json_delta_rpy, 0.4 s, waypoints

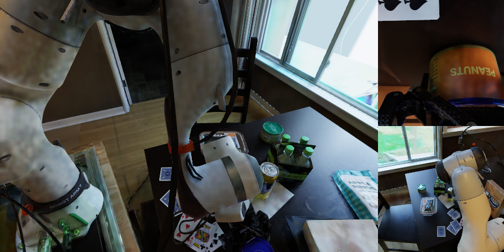R 371 -367 24, -5 -63 -77, 100 -7 0, 85. Camera 161 -405 629, 38 66 -65, 85 -52 -3

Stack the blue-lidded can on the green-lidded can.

{"arm": {"position": {"x": 3.9, "y": 3.3, "z": 153.8}, "rotation": {"roll": -0.1, "pitch": 0.0, "yaw": -0.5}, "grip": 0.52}}
